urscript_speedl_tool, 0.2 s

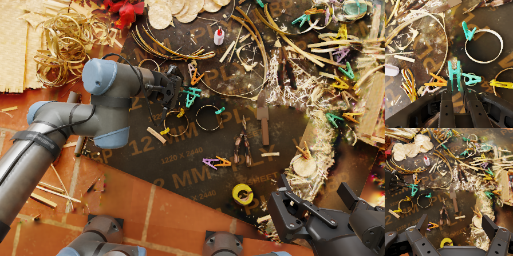R 169 341 -84, 6 88 48, 99 -1 -12, 88. L -66 680 135, 52 85 7, -29 26 -92, 17. Camera 763, -6 100 1, 100 6 0

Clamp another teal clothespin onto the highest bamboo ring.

speedl(in_tool([0.000, 0.000, 0.000, 0.00, 0.00, 0.00]), a=5) # right
rq_move(0) # right
speedl(in_tool([0.106, 0.089, 0.006, 0.14, -1.19, 1.28]), a=5) # left
rq_move(255) # left
